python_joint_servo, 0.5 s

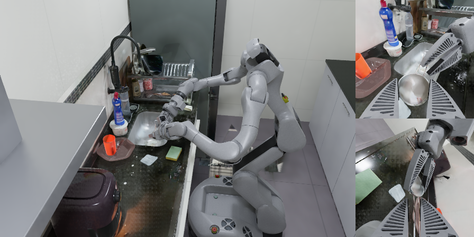R joints -42 -44 -25 -99 -22 26 38, 526 0 166, 39 80 -45, 57 17 80, 28. L joints 38 53 25 -118 -37 43 -28, 532 64 160, 44 -66 -62, -83 -56 0, 77. Camera 173 1565 1327, 13 -82 -56, -99 -15 0
right.servo_j([-0.730, -0.770, -0.429, -1.724, -0.387, 0.451, 0.661])
right.gripper.move(0.028)
left.servo_j([0.667, 0.928, 0.431, -2.056, -0.640, 0.758, -0.483])
left.gripper.move(0.077)

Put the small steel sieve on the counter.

right.servo_j([-0.769, -0.820, -0.384, -1.764, -0.345, 0.461, 0.670])
right.gripper.move(0.030)
left.servo_j([0.678, 0.937, 0.417, -2.057, -0.649, 0.756, -0.481])
left.gripper.move(0.060)
